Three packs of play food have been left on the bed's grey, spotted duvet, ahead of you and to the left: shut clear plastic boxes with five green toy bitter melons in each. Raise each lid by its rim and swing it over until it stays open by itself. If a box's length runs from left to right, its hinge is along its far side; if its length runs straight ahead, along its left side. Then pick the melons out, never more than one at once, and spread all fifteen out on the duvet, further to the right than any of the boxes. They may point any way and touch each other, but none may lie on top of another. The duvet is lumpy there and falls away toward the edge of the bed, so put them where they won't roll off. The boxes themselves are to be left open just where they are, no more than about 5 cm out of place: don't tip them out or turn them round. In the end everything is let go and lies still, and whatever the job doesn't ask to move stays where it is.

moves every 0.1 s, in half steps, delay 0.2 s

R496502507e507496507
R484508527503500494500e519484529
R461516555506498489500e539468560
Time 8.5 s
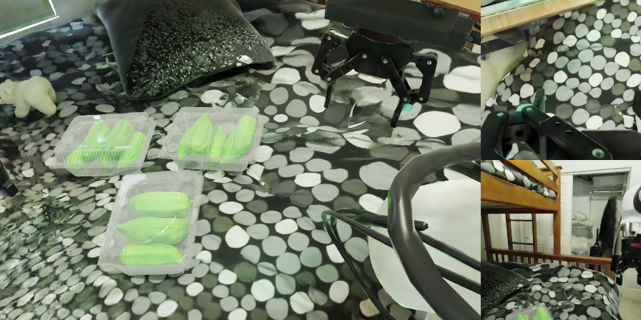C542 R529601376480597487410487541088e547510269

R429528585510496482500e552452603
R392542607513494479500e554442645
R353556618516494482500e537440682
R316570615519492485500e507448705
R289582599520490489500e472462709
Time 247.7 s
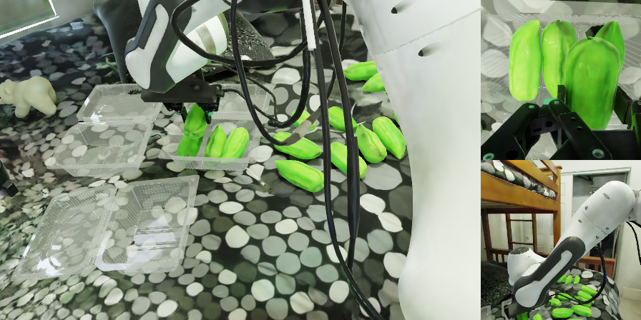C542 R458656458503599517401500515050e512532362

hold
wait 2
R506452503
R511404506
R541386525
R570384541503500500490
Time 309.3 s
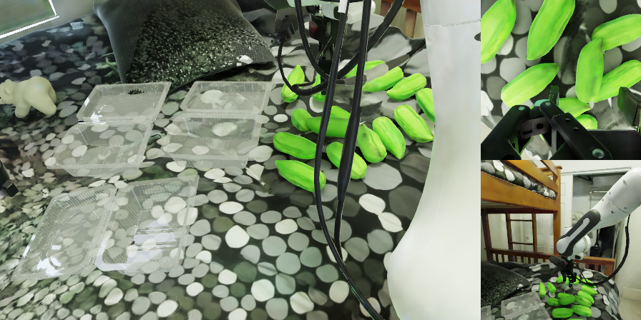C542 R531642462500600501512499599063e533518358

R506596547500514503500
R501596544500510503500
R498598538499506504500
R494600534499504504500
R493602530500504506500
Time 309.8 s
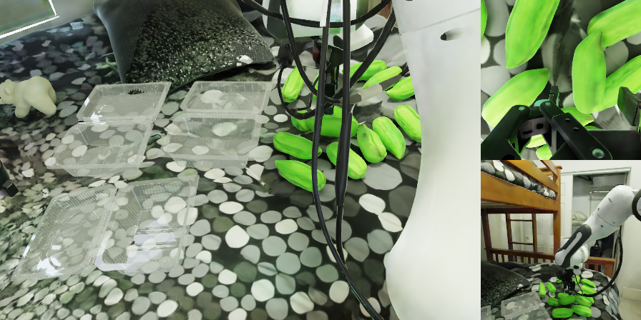C542 R534659465503600501521499598063e530527367

R493592527500502506500
R493582524500502506500
R493562524500500506500
R491548523500500506500
R491534523498500507500
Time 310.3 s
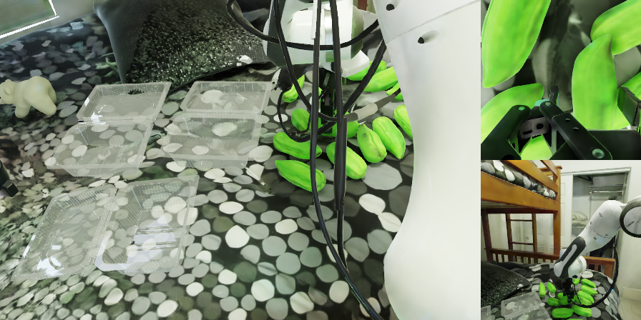C542 R534673467503600501523499597063e528535373

R491526520498500507500
R493522518500500508500
R493520515498500507500
R493520515498500507500
R493520515498500507500
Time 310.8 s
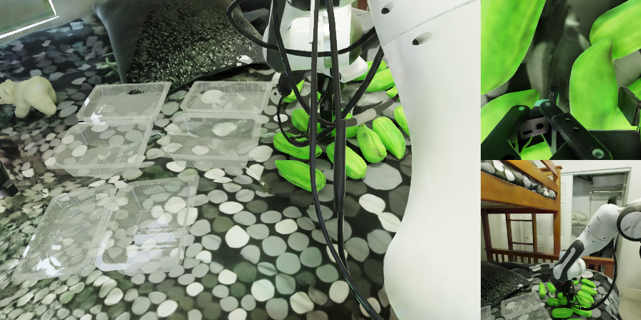C542 R534676467503600501523498597063e528538374

R493518513498498507500
R497514508
R500500500500500500500
hold
hold
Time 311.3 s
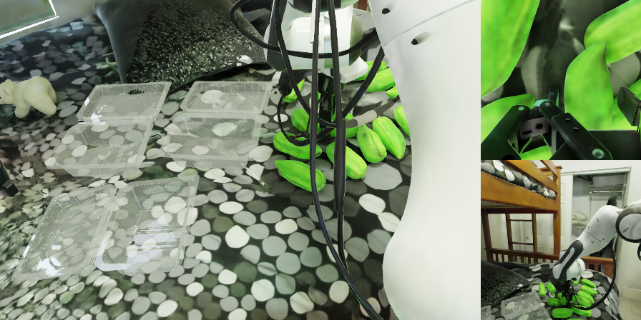C542 R534677469501600501524499597064e529539375

hold
R499500496490498501500
R499500496482496504500
R499500496474494505500
R501500499470492507500
R504502501477494505460
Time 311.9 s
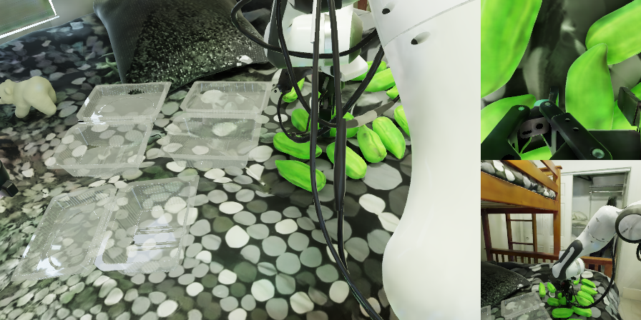C542 R533677469500600497523503597064e529540376

R506502503486496503460
R503504500492496500460
R501502496494496500460
R500500494494498500460
R502498493494498500460
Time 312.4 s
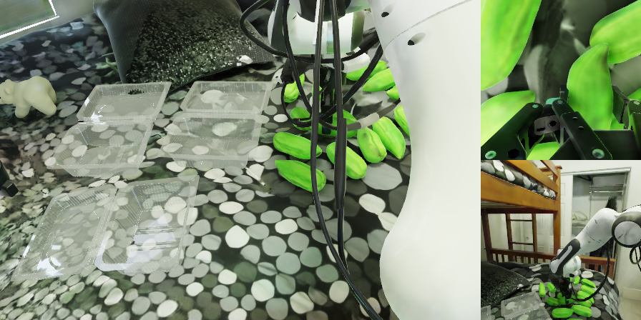C542 R534677469497599489521512597045e531544379

R502498493496498499460
R502500493
R503500494
R503500494
R503500497
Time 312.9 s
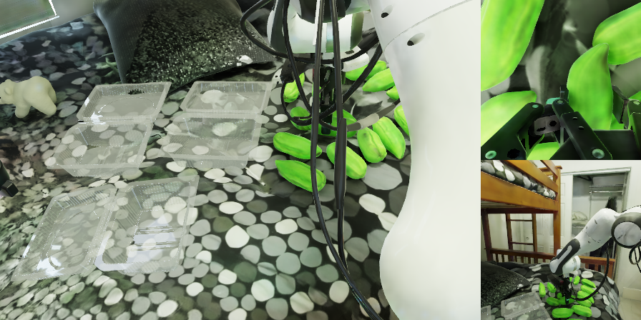C542 R533677469498599487520513597045e531544379

R503492497
R503484497
R501458499
R501430499
R500406500
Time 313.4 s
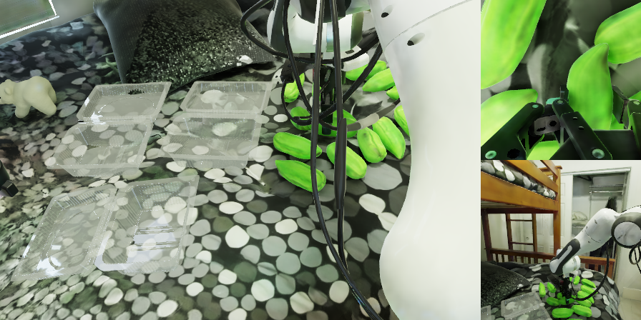C542 R534677468498599486520514597045e532544379

R500390500
R500412497
R500442494
R500472489
R502490487
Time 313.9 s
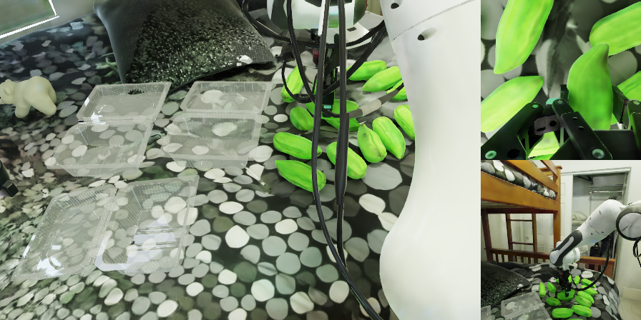C542 R534664470497599486518515597045e533539376

R502494487
R502492490
R499488493
R499488496
R499490499
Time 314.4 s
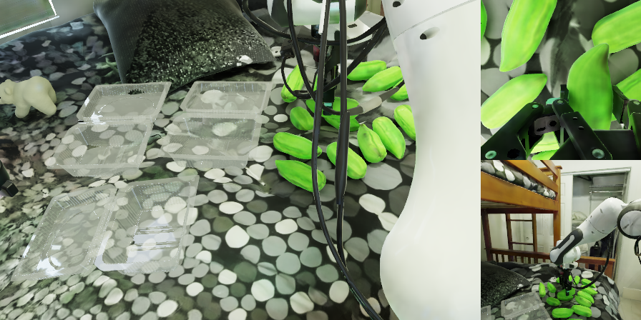C542 R534663469498599485519515597045e533537375

R501496501
R501500504
R503504506
R501504504
R500504503
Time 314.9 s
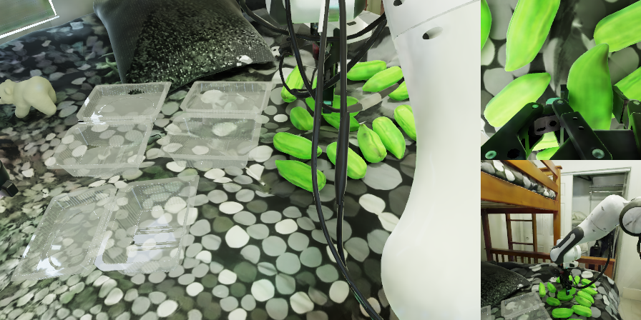C542 R534661468498599486521514597045e532535374

R500502503
R500502503
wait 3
R517488506501488501490
R532472508503476500490
R552470511504462501490
R563470511506452503490
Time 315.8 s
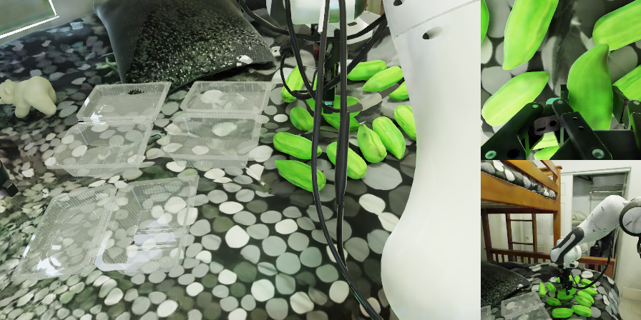C542 R535661468499599487519513597045e533535374

R571478510506448503490
R571484507506446503490
R568488504506444503490
R564490502507444504490
R561488502507444504490
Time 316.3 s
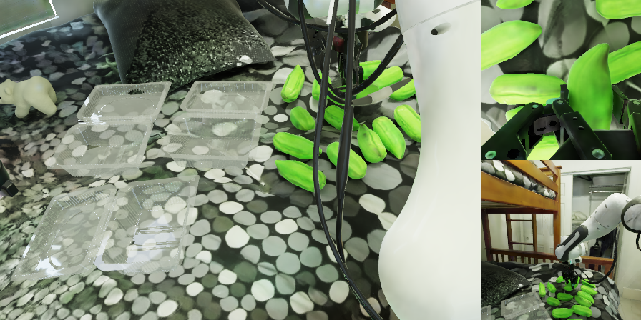C542 R547657472504600491490510599045e537533373

R561486502507444504490
R562486501506442503490
R562486501506442503490
R562486501506442503490
R561486502506444503490
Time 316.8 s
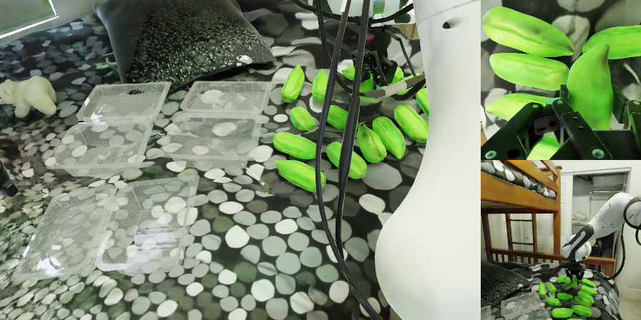C542 R561656474506600497457505590045e542532373

R561486502507444504490
R562486504507444504490
R564486502506444503490
R565486504507444502490
R565486504507442502490
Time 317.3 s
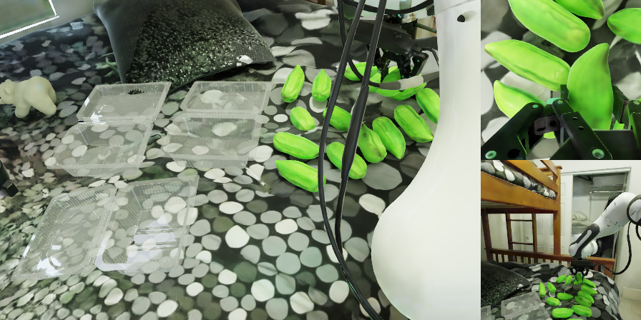C542 R573654476506600503429502571045e549530372

R562488504507442502490
R565488504507442502490
R565488504507444502490
R565486507507444502490
R565486507507444502490
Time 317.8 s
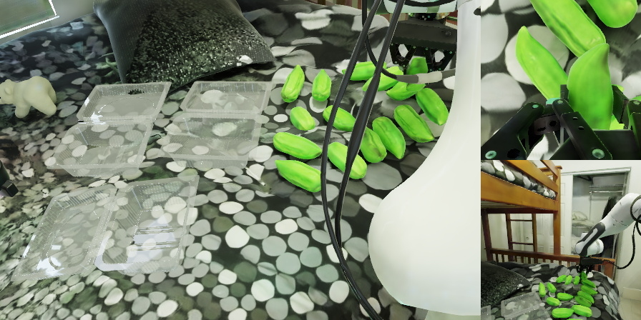C542 R586653477504599509410500543045e557529371

R566486511507444502490
R568486515508444503490
R568490518508444503490
R568496521510444502490
R566512522508444503490
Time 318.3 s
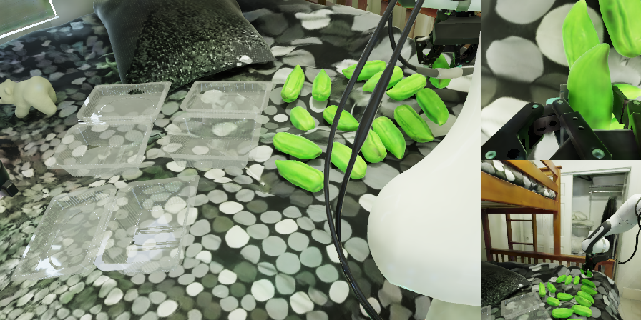C542 R599651477500599514400499509045e566530370

R563526525508444503490
R556554526507458504490
R545570526504472504490
R531562526504484504490
R518562527504492504490
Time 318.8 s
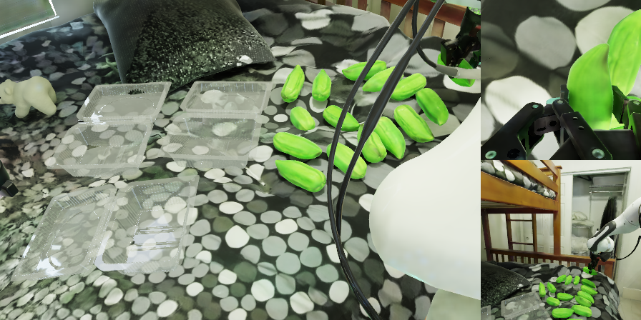C542 R611653478496599517402500478045e575532369

R511554526504494504490
R508542523504496504490
R508538520504498504490
R510534519504498504490
R510528519504498504490
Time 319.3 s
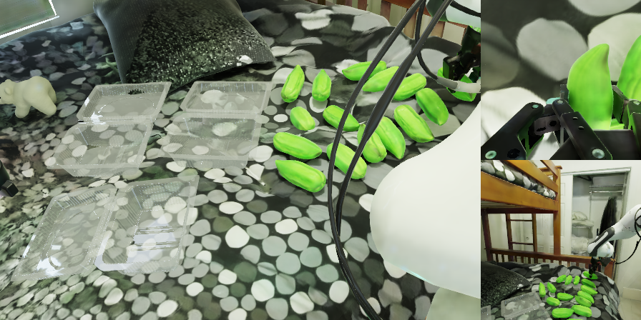C542 R612662479495599516404499474045e578539373

R510526519504498504490
R508526517504498504490
R510522516504498504490
R510522516
R510522516
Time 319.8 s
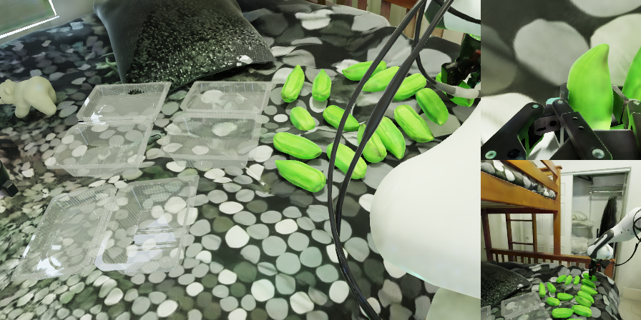C542 R612666479495599516404499473045e579542374

R510522516
R510522516
R508518514
R508514514
R508510514
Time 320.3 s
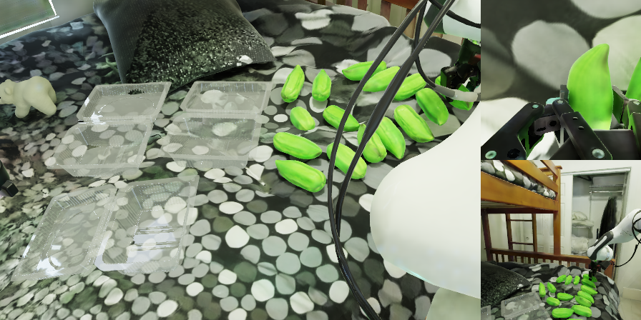C542 R613669479495599516404499473045e579543375

R508508514
R508506514
R507508513
R506506509
R501504507
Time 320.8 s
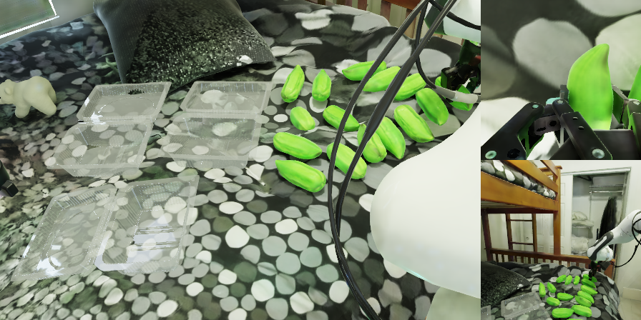C542 R613670480494598517404499473045e580544375

R499502504
hold
R496498499
R499498496
R499498496
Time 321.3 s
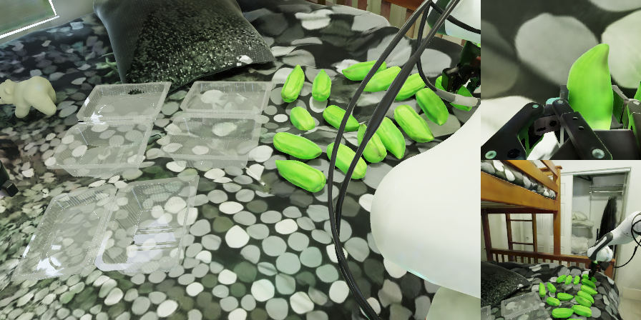C542 R614671482493598518404498473045e581546376

R499498496
R499498496
R499498496
R499498496
R499498496
R499498496499500499514
R499498496499500499511
R499498496499500499511
R499498496499500499505
R500498494
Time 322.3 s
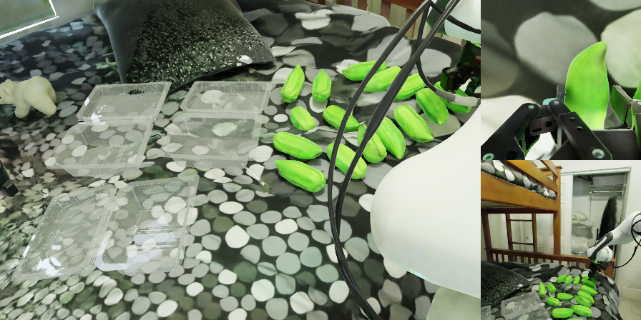C542 R614671482493598518404498473053e581546376

R500498494
R501498496
R500498494
R500498494
R500498494
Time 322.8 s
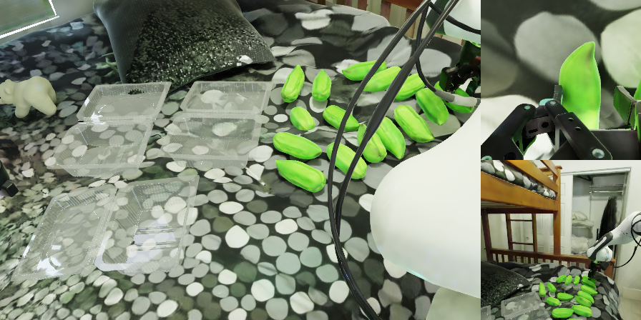C542 R614671482493598518404498472056e580546376

R500498497
R500452497
R499408499
R499368499
R497344494
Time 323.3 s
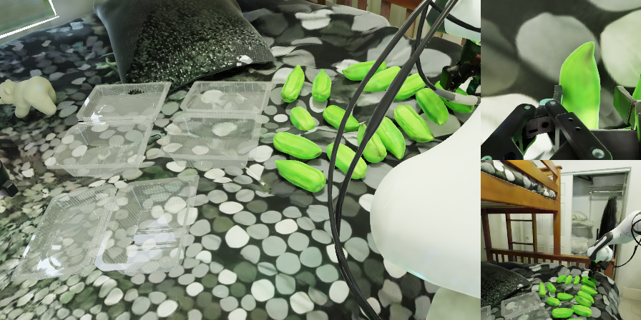C542 R614668482493598518404499472056e580544375

R497338491499502501515
R497342489499502501515
R499396487499502501512
R497448489
R499492490
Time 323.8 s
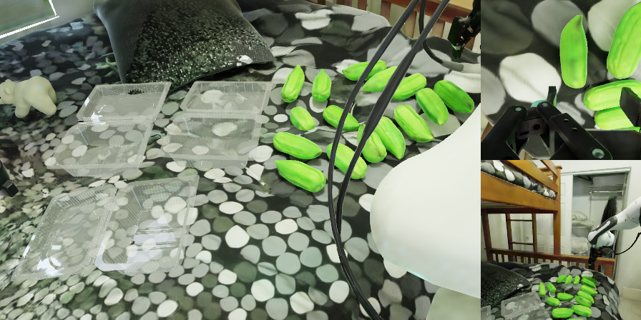C542 R614642483493598519404499472067e577532368

R500514494
R501516499
R504510504
R507506507
R506504509
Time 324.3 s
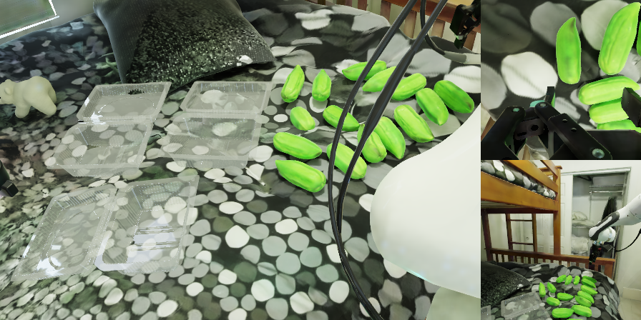C542 R613635480493598518404498472070e575528365

R506504509
R504502510
R501502510
R501500510
R501500510
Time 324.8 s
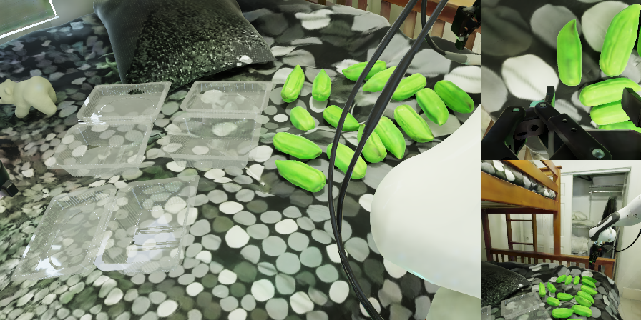C542 R614635480493598518404498473070e575528365

R501500507
R501500504
hold
hold
hold
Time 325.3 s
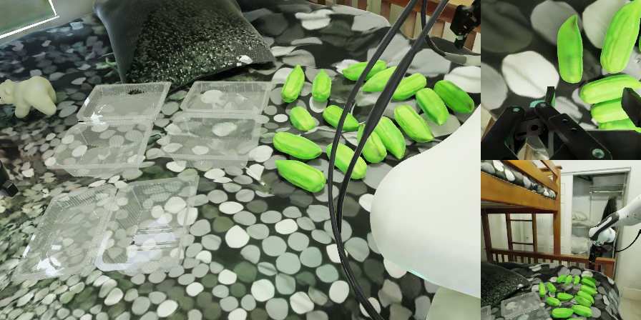C542 R613635481493598518404498473070e576529366

hold
hold
hold
hold
hold
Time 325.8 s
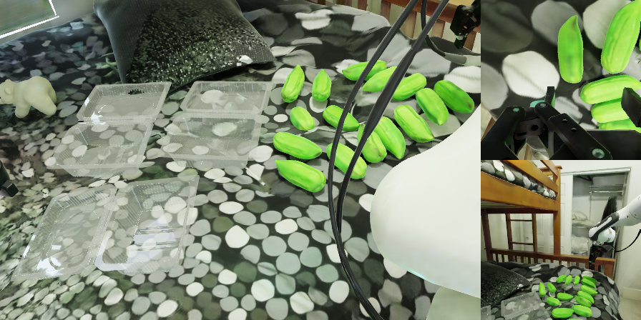C542 R614635481493598518404498473070e576529366

hold
hold
hold
hold
hold
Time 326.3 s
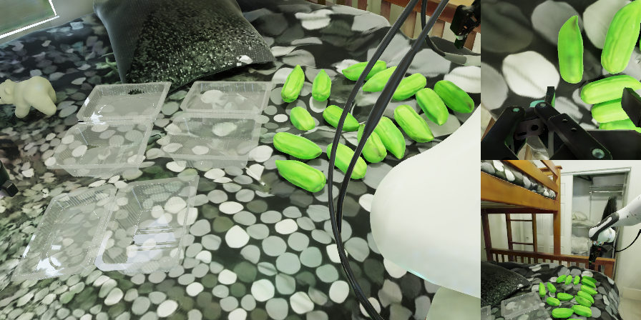C542 R614635481493598518404498473070e576529366

hold
hold
hold
hold
hold
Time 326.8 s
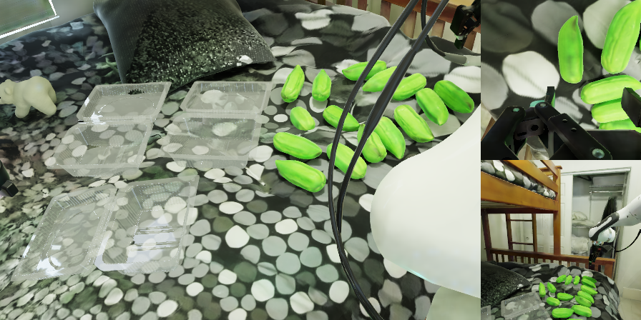C542 R614635481493598518404498473070e576529366

done
